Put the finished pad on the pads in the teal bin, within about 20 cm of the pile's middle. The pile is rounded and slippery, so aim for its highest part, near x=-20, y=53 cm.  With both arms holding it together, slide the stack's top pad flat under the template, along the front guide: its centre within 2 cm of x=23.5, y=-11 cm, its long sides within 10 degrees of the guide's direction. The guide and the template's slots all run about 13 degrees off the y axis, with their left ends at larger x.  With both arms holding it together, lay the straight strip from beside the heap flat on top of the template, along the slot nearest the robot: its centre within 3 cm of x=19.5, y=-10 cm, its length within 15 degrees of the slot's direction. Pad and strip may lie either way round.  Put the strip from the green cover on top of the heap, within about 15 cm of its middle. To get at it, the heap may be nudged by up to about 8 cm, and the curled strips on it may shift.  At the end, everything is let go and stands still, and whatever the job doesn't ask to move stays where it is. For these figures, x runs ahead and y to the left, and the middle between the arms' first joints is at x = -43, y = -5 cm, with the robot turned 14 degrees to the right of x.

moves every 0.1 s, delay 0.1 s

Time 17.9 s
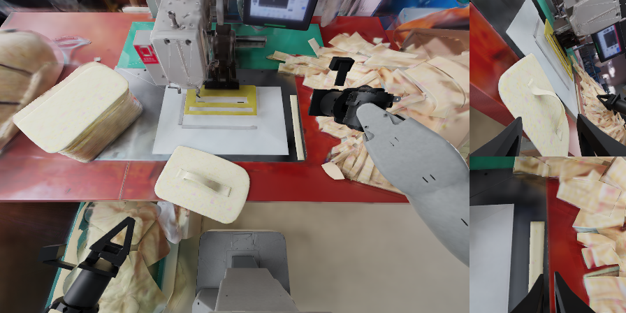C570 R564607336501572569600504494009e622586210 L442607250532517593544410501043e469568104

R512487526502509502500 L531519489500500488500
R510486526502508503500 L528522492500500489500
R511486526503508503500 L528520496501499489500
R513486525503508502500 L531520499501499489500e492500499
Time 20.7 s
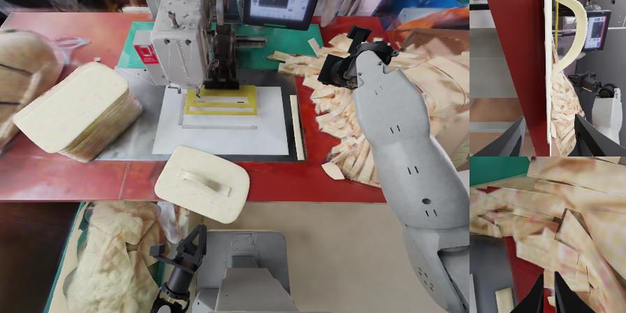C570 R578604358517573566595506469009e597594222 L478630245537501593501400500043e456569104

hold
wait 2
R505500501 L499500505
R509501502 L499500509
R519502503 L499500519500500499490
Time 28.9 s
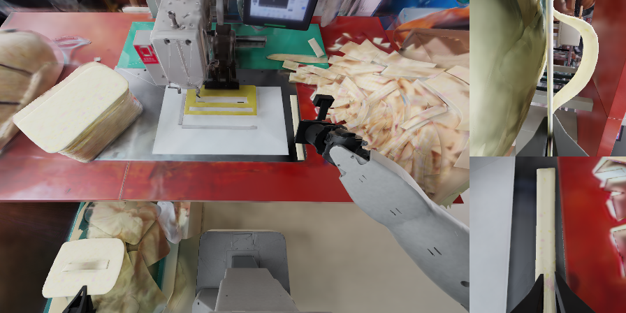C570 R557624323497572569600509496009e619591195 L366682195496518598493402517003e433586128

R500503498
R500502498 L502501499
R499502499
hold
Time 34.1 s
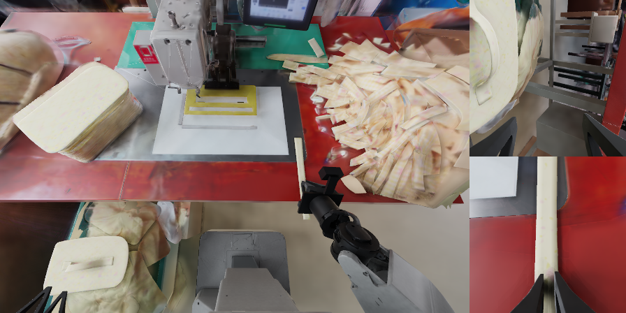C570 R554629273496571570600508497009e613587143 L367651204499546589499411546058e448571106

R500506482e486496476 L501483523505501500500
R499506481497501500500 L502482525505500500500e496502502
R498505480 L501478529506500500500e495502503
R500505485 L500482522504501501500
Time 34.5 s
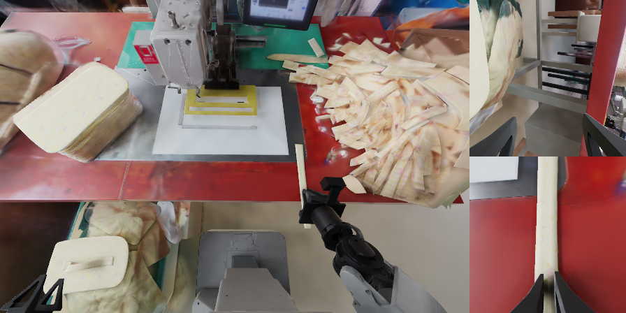C570 R554629268496571570600508497009e610585136 L368644214498538592499408538058e447573108

R500503491e491498488 L501484522503502500500
R501500494e488500489 L501481527505501500500
R500498494 L500477532506501500500
R500498496 L501481525505501501500
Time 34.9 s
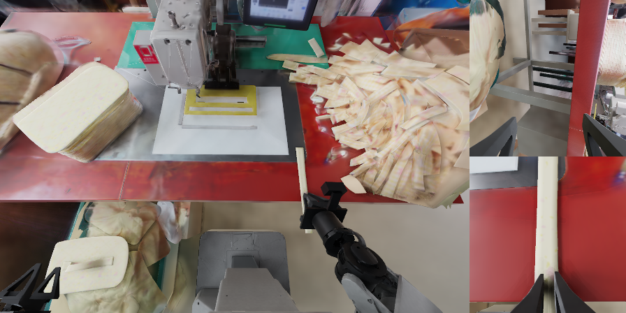C570 R553629265496572569600508497009e609584133 L369637223500533594499406533058e446574110

R501495498 L501483524505501501500
R501491499 L501481526505501500500e492504506
R501489499e492500494 L500478531506501500500e490505507
R501492500e492501494 L499482523504501501500
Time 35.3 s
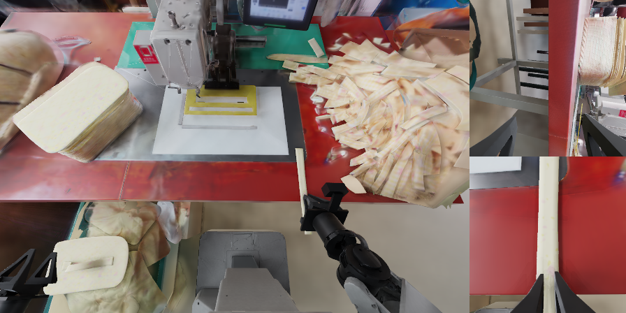C570 R554626265496573569600507497009e608584132 L368630232501528596500404528058e445577113

R500494499 L505482523504501501500
R499494499 L509482526505500500500
R500492499 L511478531506500500500
R501495499 L507485521505500500500
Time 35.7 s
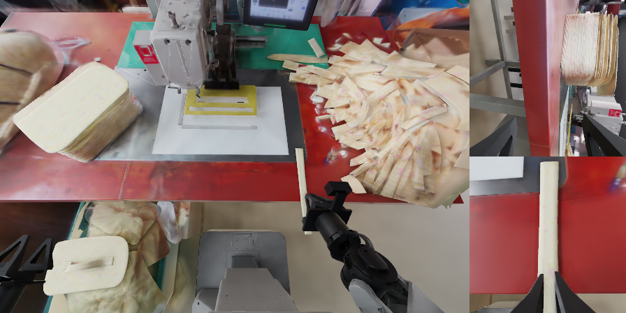C570 R553623265496573569600507497009e606584131 L370623242501521598501402521058e443579115

R502497499 L512485519504500500495
R502499499 L516484520504498500495
L520482524505498500500
R501499500 L516486518504499499500e507504504
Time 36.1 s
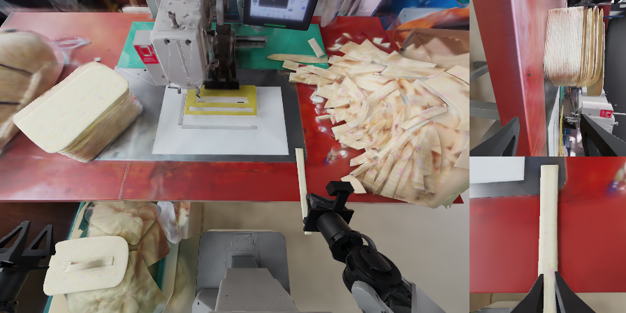C570 R553623265496572569600508497009e606584131 L376617250500516599501401516053e445582118

L514486519504499500494e505504505
L516483521504499500494
L518481524504498500500
L514484518504499500500
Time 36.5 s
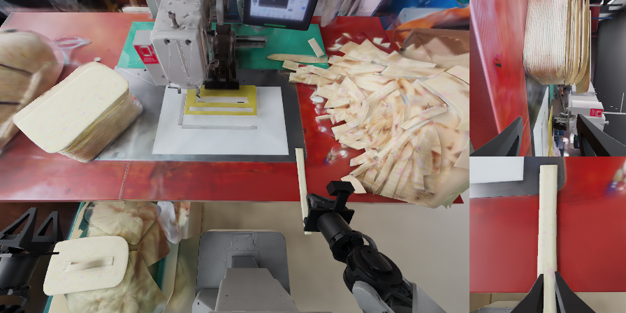C570 R554622265497573569600507497009e606584131 L383609260498510599501401510047e449584120

L517486519504499500495
L516484521504498500495
L518481525505498500500
L515485519504499500500
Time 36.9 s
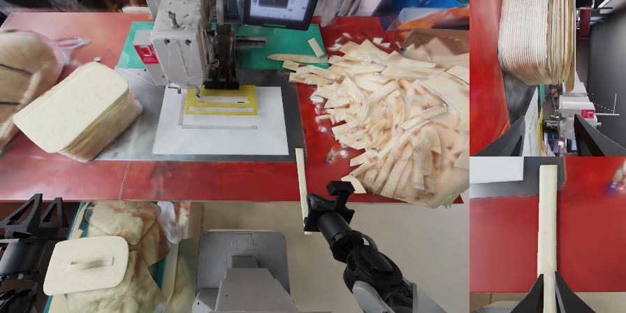C570 R554622265497573569600507497009e606584131 L388605266496506600500400506043e452587124

L513489522503497500500
L512490526502494501500e504508513
L513488531503494500500e501509515
L514490533503495500500
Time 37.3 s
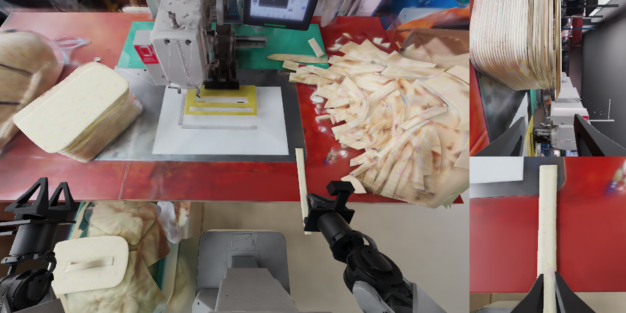C570 R554622265497573569600507497009e606584131 L395601278490502599499400502043e455591130

L505491529502493501500
L501494523501492501500e497508515
L503497518501494500500e492504508
L506500515500497500500
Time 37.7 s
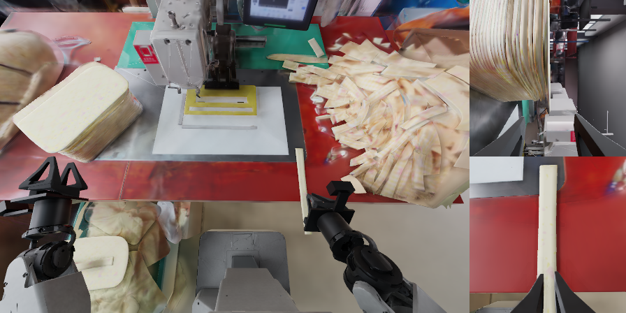C570 R554622265497573569600507497009e606584131 L397599286482500598499400500043e456594135

L499498509
L499498508500497501500e492502504
L500499508e489501502
L502499509500499500500
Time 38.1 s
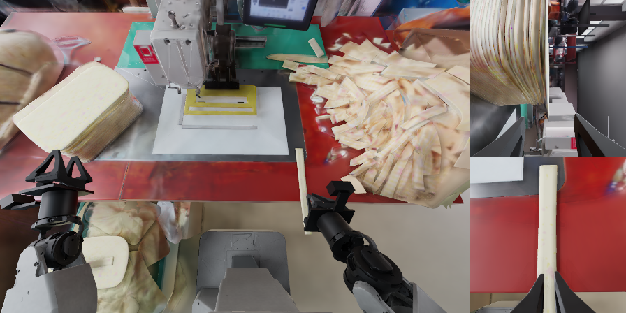C570 R554622265497573569600507497009e606584131 L397598289477500597500400500043e454595137

L500500508500498500500
L499501508500497500500
L501500507e492501503
L501500504e492499499
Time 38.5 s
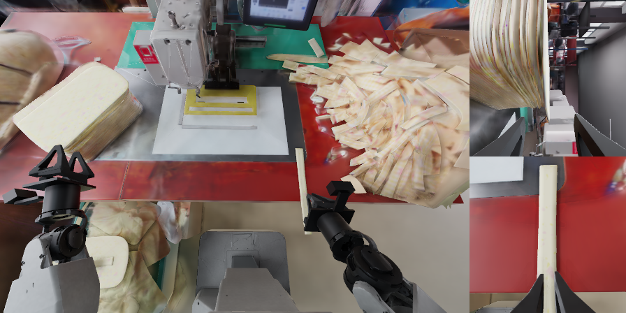C570 R554622265497573569600507497009e606584131 L397598292474500597500400500043e452596138

hold
L497500499
hold
hold
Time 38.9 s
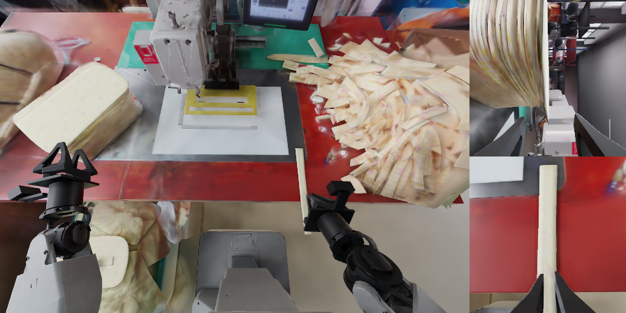C570 R554622265497573569600507497009e606584131 L398598293475500597500400500043e450596139

hold
R498499501500500502500 L498501503500499500495
R497497502501500504500 L497501508500499500495
R494494505502500508500 L496500516500500500488
R492491507502501512500 L495498523500500500491
R491490508502502514507 L494496524501500501486
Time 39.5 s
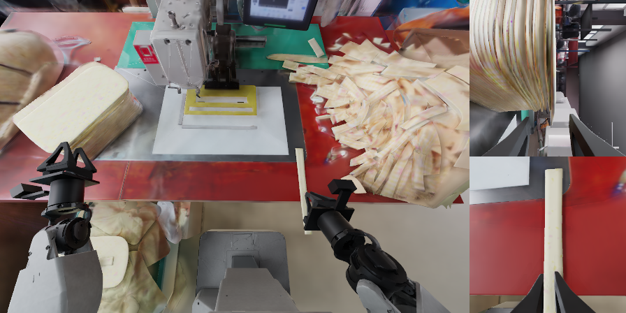C570 R552621266489571569598517497009e605584131 L395599297474501597500400501029e449597142

R490489508502502514507 L495496521501500501491e488506519
R489490507502501514507 L498498515500500500482
R490489508503501514500 L499498510500501500488
R491489508503502514506 L499499504500500500487
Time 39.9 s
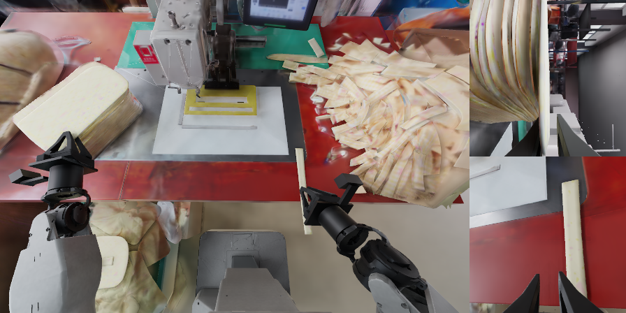C570 R547615270475564572592539497019e602585130 L394598303474500597501400500003e446599148

R491490508502502514500
R490490508502501514506 L502495500
R490490509502501514500 L504492499500502500500
R491490510503502514505 L510488492
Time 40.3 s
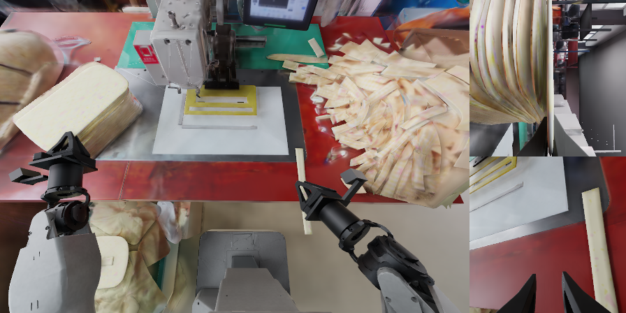C570 R544612272465558574584554497025e599586130 L394598303475501597500400501003e446599147

R491490510503502514500 L516484484501503500497
R492491509502502513506 L521488475501503500497
R494492508502501511505 L524495469
R494492508502501509500 L523500468
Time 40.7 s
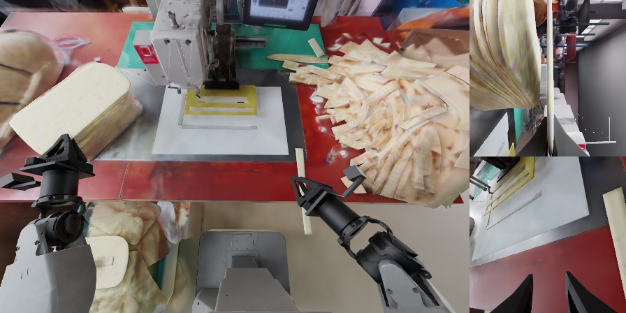C570 R540608275457548576573569498031e595588130 L400592295478500597501400500003e448596140

R494493507502501509500 L525501469499502499497
R494492508502502510500 L526501470499503499497e509480465
R495493508501502509500 L524500473500503500497e505480467
R492495508500501511505 L530504480499508500497
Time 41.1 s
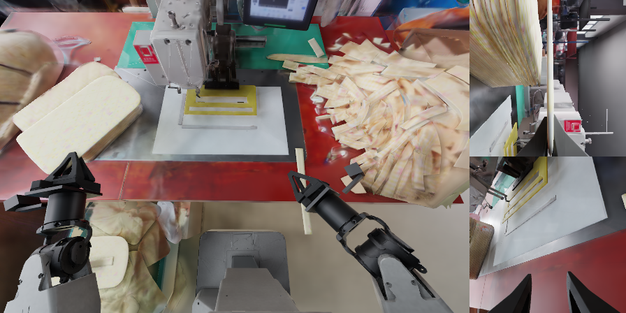C570 R538606277452541578563577498031e592589130 L410593284482501598500400501003e451589128

R490496508499501513505 L534506487498512499497
R488501506497502513500 L539507497498517498497
R487503505496502513500 L539505504498519498497
R491503503497501508500 L523503505499513500497
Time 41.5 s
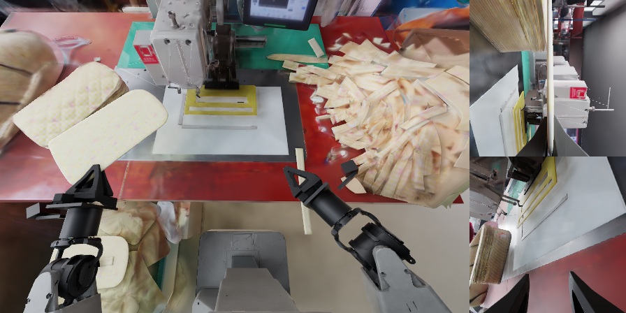C570 R534605279447535577548587494035e586591131 L424596281501504600498400504003e448585121

R491503504497500508500 L523504505499513500497e493503505
R489503504496500511500 L531508505498516498497e493504507
R492503503497500508500 L523504504498511498497
R491503504497501508500 L524504505499512499497
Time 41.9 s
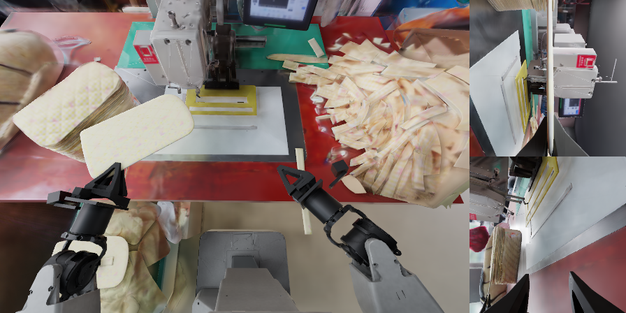C570 R530607280443532576537592489035e581593132 L434599282520506598497400507003e442585122

R488503504496501511500 L531506506498516499497
R491503503497500508500 L523503505499512499497e488505509
R492502503497500507500 L524504507498511499497e492507512
R490502503497500509500 L530508509498513498497
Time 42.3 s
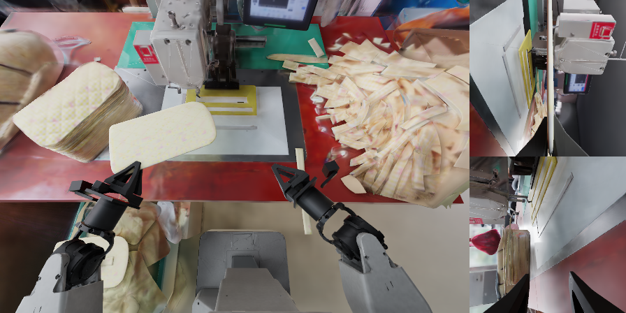C570 R527608281440528575526595485035e576594133 L443600283535509593498401510003e437586126

R491503504497501508500 L526508509498512498497
R491504504497501508500 L526508512497511499497
R491503503497501508500 L527511514496511500497
R491503503496500508500 L532512515495513499497
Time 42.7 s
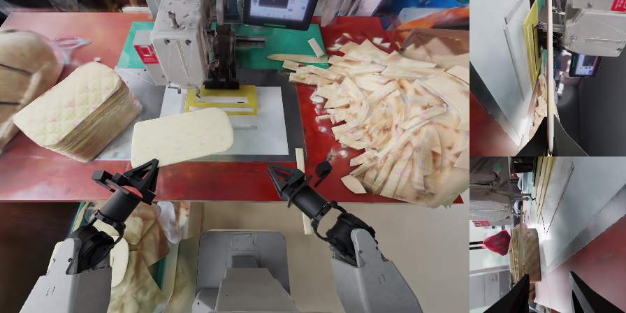C570 R524609282438525574515597480035e572594134 L454606287550513586498401516003e433589132

R491503503497500508500 L529510515496512499497
R492502503498500507500 L521507513497509499497
R494502503498501505500 L518506511498507500497
R495501502498500504500 L515505508498505500497
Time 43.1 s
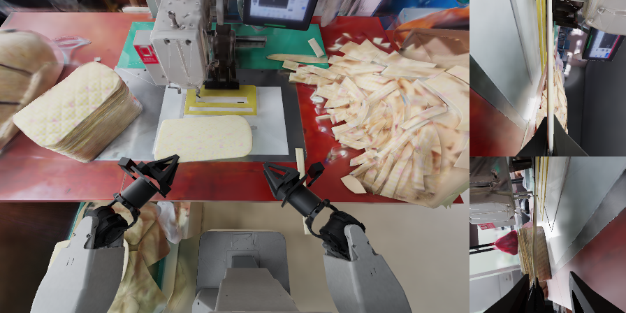C570 R521610283436521574506597477035e569595135 L463610291561517577499403522003e428592140

R496500502499500503500 L514504506498505499497e484501513
R497501501499500502500 L509502505499504499497e482499511
R497501501499500502500 L506503504499503501497
R497501501 L504501505500502501497
